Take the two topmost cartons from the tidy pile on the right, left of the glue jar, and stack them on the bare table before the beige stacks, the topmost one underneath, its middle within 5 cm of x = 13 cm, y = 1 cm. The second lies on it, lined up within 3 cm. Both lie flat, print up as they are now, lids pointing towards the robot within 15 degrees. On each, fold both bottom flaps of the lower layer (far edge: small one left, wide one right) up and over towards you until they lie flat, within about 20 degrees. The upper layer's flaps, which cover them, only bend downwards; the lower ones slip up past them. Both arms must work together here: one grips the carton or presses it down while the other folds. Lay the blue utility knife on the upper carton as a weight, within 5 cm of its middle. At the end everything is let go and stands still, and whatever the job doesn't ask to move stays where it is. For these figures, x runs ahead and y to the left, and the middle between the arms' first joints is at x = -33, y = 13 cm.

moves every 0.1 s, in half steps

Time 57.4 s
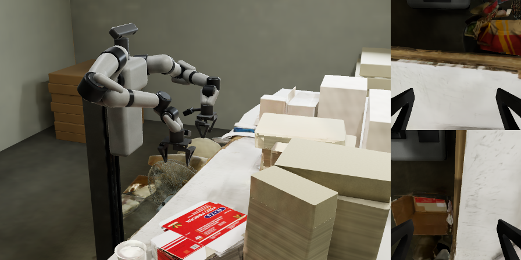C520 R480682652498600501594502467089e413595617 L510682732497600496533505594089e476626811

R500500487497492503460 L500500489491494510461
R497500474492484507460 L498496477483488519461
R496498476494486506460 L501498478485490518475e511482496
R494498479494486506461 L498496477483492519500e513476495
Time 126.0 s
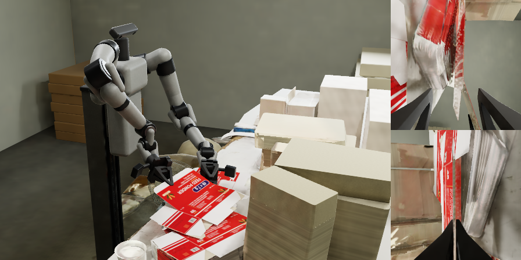C520 R478681604554535424468593520002e417585622 L512691628506503400506400497049e480659752

L503492478
L504496475
L504494471
L505490479
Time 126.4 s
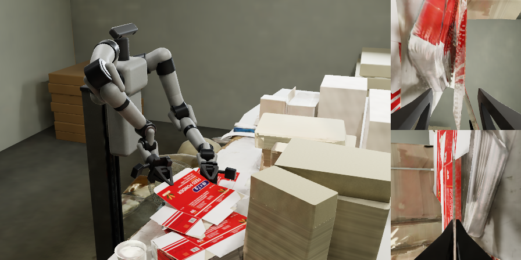C520 R478681604554535424468593520002e417585622 L512691624505503400506400497049e480659747

L507492478
L508496476
L506496470
L505490479
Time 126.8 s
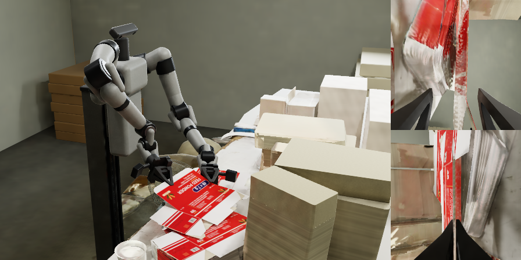C520 R478681604554535424468593520002e417585622 L512692619505504400506400497049e480657743

L505490492500502500460
L506494500500500500460
L507498502500498500466
R504498501 L505504502502498499486
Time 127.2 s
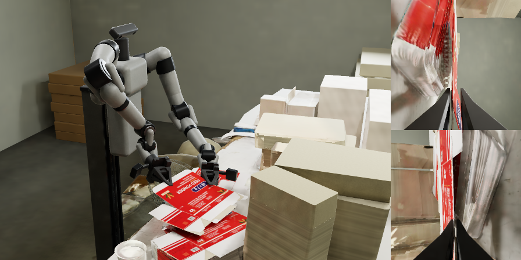C520 R477681604554535423467592519003e417585622 L512689617504502400506400498011e481657741

L506504504502500499490
L503504503502500499490
L503506503502498499491
R501498504501500497528 L503506503
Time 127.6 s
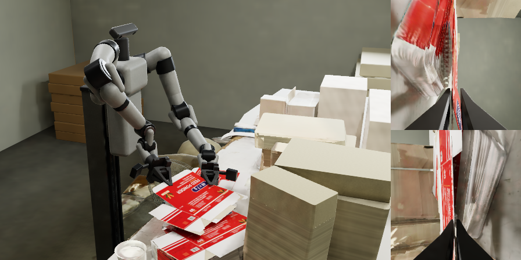C520 R477681604554535423467592519007e417585622 L512689617504502400505400498009e481657741

R498496507501500497528 L503504503
R493494515502500499519 L503502503502500499494
R485488518
R484484521
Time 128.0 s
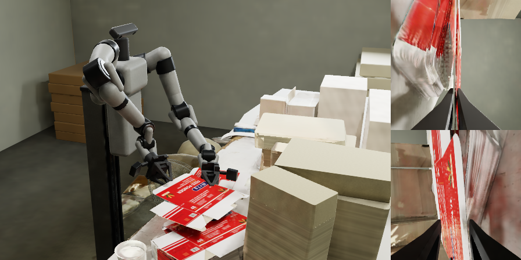C520 R476681607554537424468592522030e416585623 L513689618505502400505400498005e481657741

R486482520 L498504501
R485482518 L498504501
R493478515500502500540 L498498511499500496497
R498476513502504499540e482498498 L495492521497500491497
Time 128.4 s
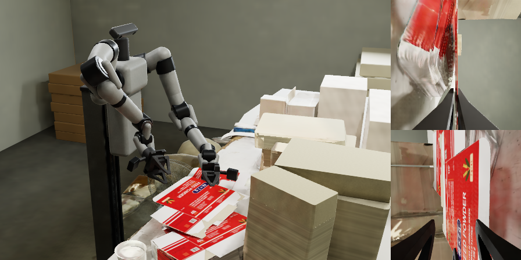C520 R474678612554537424468592522043e414583623 L513690619505503400504400497004e481657742

R498478513504506501540e482500496 L494482525493500488498
R490488514505508502524 L487480522491500488498
R486492516506508504512 L487478522490500491498
R494488513503504503500 L485478518491500493498
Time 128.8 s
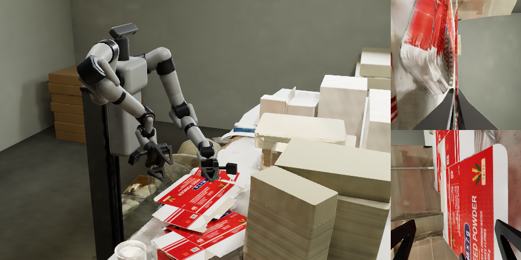C520 R474674616551540424469591528084e412582623 L513688625506502400494400498003e481658750

R500484513505506502500 L489478517488500491498
R504478511507508502500 L489478517488500491498
R509474514506508500500 L487480517490500491498
R505478513507508502500 L487478517490500491498
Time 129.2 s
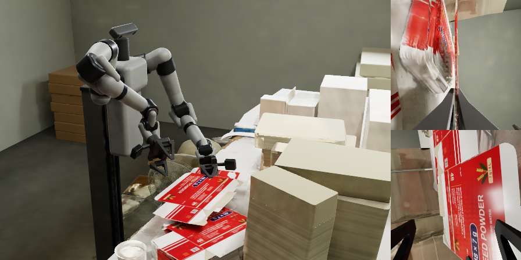C520 R475670619546545424471589535084e411580623 L513686630507498400487401501003e480659756

R507480512509508501500 L489478517488502491498
R507478514509508501500 L489478517488502491498
R500486506505504502500 L491482510492500495498
R501488508505504502500 L488482509490500495498
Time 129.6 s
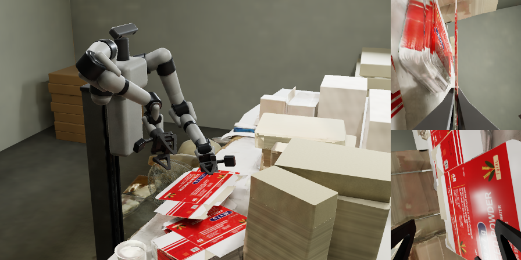C520 R477666621543549424473587540084e411578624 L512685634508495400481402504003e480659760

R502486510508506504500e507478512 L489480510489500493498
R508478516510508503500e510472516 L491482516488500491498
R512478517509506501500 L491482516488500491498
R508482516510508503500 L491482516490500491498
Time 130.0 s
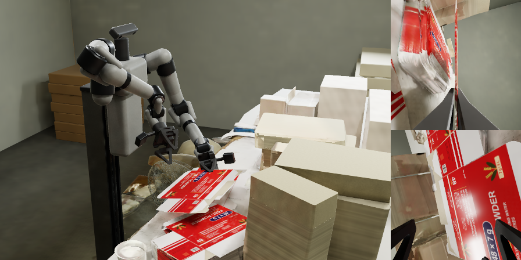C520 R478662624538554425474584548084e412574626 L513684638509491401474404507003e479659764

R510480516510508503500 L489482517490502491498
R507488508504504501500 L490484508490502495498
R505492507505504502500 L490484508490500495498e488510509
R507490512508506504500 L491480512489500493498
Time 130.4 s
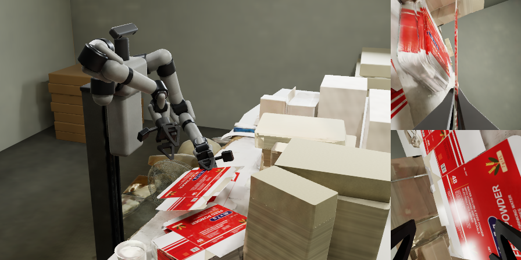C520 R480659627535558427476581553084e413572627 L511684640508488401469405509003e478659767

R515482518509508501500e514478514 L496480518488500491498
R514482516509508501500e514476516 L503480520488498490498
R513482519510506503500 L500478519488498490498
R509486518510506503500 L498480518488498491498
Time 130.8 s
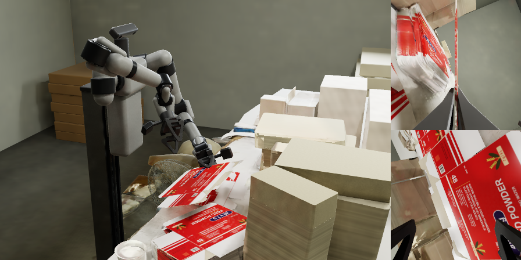C520 R483655631531563429479577560084e415569629 L512683645508484402463408512003e477660770

R516488520509506501500 L500480517488498491498
R517492517510508503500 L500480517488500491498
R519494518510508503500 L500478517488500491498
R520490520509508501500 L500478519488498490498
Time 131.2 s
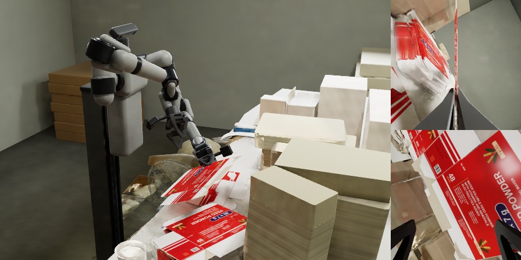C520 R486653635526569432482572567084e418567630 L512682649508479402456411515003e476659773

R518492521509506501500 L499480520488498490498
R519490518509506501500 L498482518490500491498
R512494510507504502500 L498482511492500495498
R513496512507504502500 L500478511489500493498
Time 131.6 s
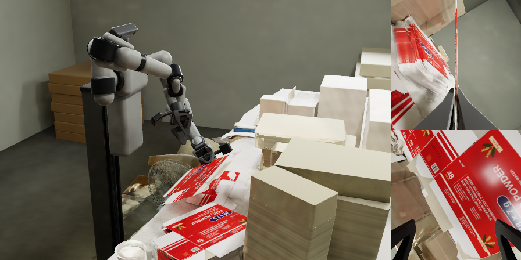C520 R489651638523572435485569571084e422567632 L512681653508476403451414517003e475659776

R514498516509508501500 L498478513488500491498
R521494522509508501500 L500480517488498491498
R521494522509508501500 L499480520488498490498
R520492520509506501500 L496480518488500490498
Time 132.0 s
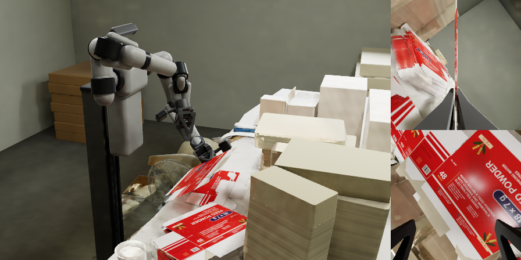C520 R492650642520577439488564576084e425566633 L513680656508472404446418519003e474659778

R519492518509506501500 L498480518490500491498
R513496512505504502500 L500482511491500493498
R514496514505506502500e516492514 L498480511491500493498
R515494518507508502500e518490515 L497482516488500491498
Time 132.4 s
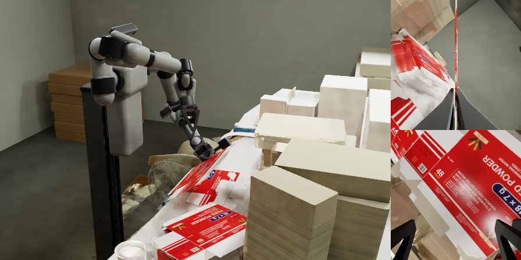C520 R496648645517580442492560580084e428565635 L513679659507469405441422521003e474659780

R520492520509508501500 L499482520488500491498
R518496521511506502500 L499484520490500491498
R521496522511506502500 L497482520490500489498
R517498524511506502500 L499480520488500490498
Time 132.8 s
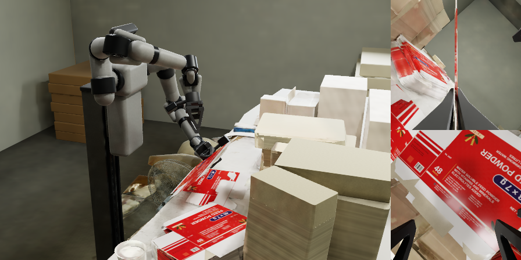C520 R501646649514583447497554584084e431564637 L513679664506465407435427523003e473659782

R511500517507504502500 L498482511491500493498
R512500517507504502500 L496484512491500493498
R515498518510506503500 L497482516490500491498
R519496523511508502500 L496482518490500491498
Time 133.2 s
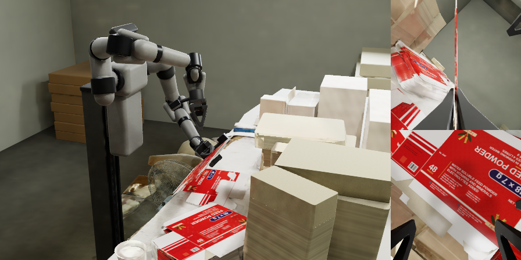C520 R503645652512586450499550587084e434564638 L514678667506463407432431524003e472658784

R516498522510508503500 L496482518490500491498
R516498522510508503500 L496480518488500490498
R520496520510508503500 L499482520488500490498
R514498514507504502500 L496484512491500493498
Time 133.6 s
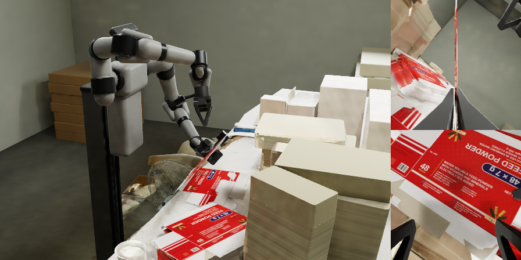C520 R508643657508590457505543590084e438565640 L514676671504458409427437526003e471658786

R512500515505504502500 L497488514493500492498
R512500517508506504500e516498515 L495486517490500491498
R518496521509508501500 L499482520490500491498
R518496521511506500500 L497484520490500491498
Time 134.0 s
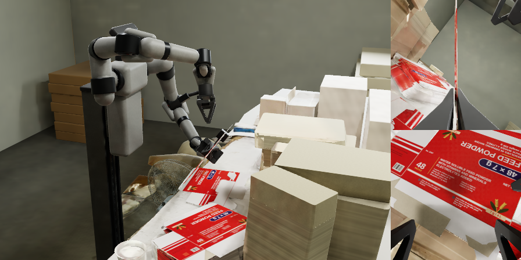C520 R511642660506592461509539592084e440564642 L514676674503456410423442526003e470658787

R516498522511506502500 L496484518490500491498e487508505
R516496522510506503500 L497486516490500491498
R513500519508506504500 L494486513491502493498
R512502515507504502500 L494488506492502495498
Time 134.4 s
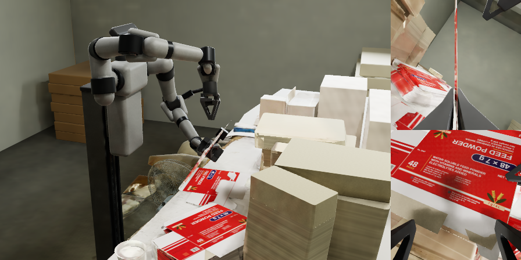C520 R514641664504594467513533594084e443565644 L514675677501453412420447527003e468659788

R510500511505504502500 L497490503
R509500512505504502500e511498513 L496490499
R509500512505502502500 L496490499
R507500512504502501500 L496490499
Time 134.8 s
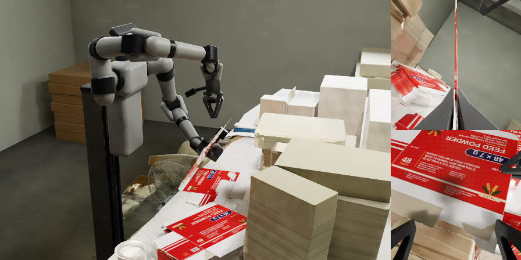C520 R516639666503595469515530594084e445565645 L514674678500452412419448528003e468659788

R505502509505502502500 L498492501
R505502509505502502500 L500494500
R505504507505504502500
R504502511
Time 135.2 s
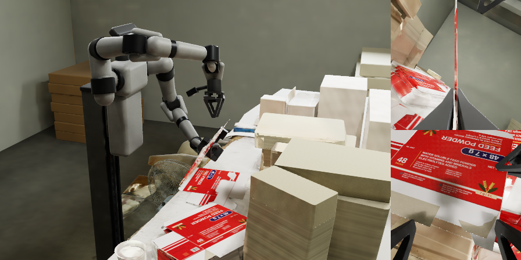C520 R517639668502596472517527595084e446565646 L514674678500451413419449529003e468659788

R506502511504502501500
R505502509
R505502507505504502500e507498512
R505502509505504502500e509498514
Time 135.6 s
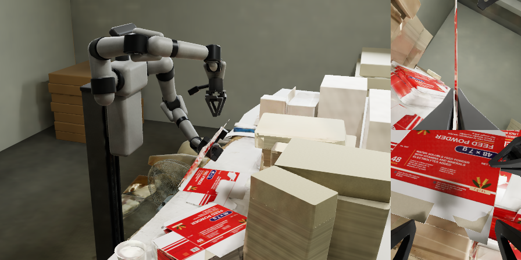C520 R519638669502597474519525595084e447565647 L514674678500451413419449529003e468659788

R505502509
R505504509503502503500
R505502507
R501504502
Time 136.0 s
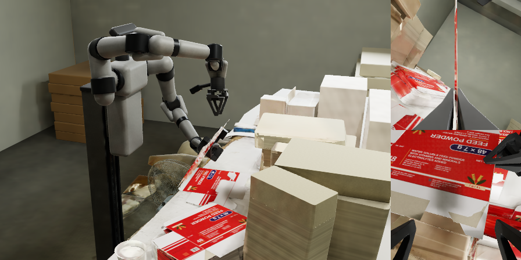C520 R520638671501597476521523595084e448565648 L514674678500451413419449529003e468659788

R497506499
R497506499
R497506499
R497506499
R497504499
R497504499
hold
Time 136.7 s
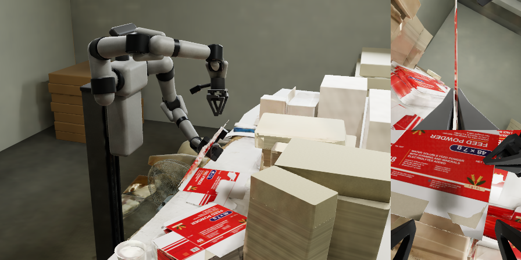C520 R520638671501597476521523595084e448565649 L514674678500451413419449529003e468659788

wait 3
R522512484505500502500
R543524467508498505500
R536524470508502505500
R521522488504500505500
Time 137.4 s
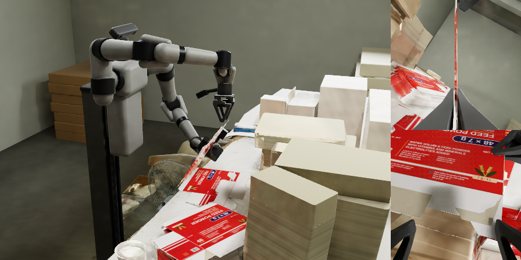C520 R526642665497598480521520596084e453571648 L514674678500451413419449529003e468659788

R525516497501498504500
R532514495501500504500
R529522492e536522534
R516524490507506502500e518514515
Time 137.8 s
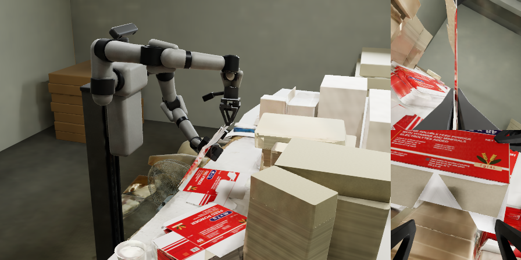C520 R531646664494598482520519596085e459576652 L514674678500451413419449529003e468659788

R503522490515508499500
R483514487516510496500
R466506483516512496500
R456494490509516497500
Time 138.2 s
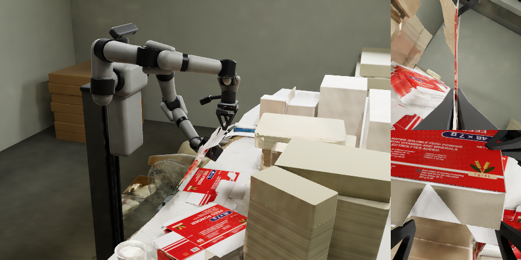C520 R527649664495600493525508596085e455575647 L513674678500451413419449529003e468659788

R449488495503520497500
R449494499499520492500
R455500504501520485500
R462512505501516478500
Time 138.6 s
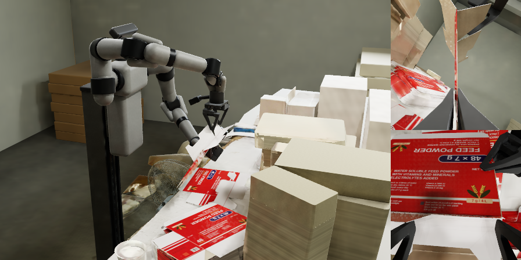C520 R518649666498600494536506593085e445569643 L514674678500451413419449529003e468659788

R467522503501512474500
R477534500502508470500
R483538500502506465500
R494536496503504467500
